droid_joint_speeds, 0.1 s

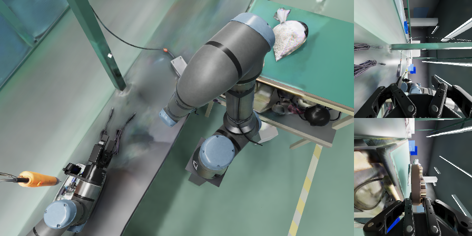R joints -107 -107 -149 -104 13 90, 37 -730 96, -50 -86 0, 0 0 100, 28. L joints -103 -104 -123 -133 -22 90, 372 -176 194, 16 -99 0, 0 0 100, 87. Camera 49 -90 1073, 15 -29 -95, -89 -46 0

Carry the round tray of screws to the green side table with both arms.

[0.00, -0.25, 0.00, 0.25, 0.00, 0.00, 1.00, 0.00, 0.00, 0.00, 0.00, 0.00, 0.00, 0.00]
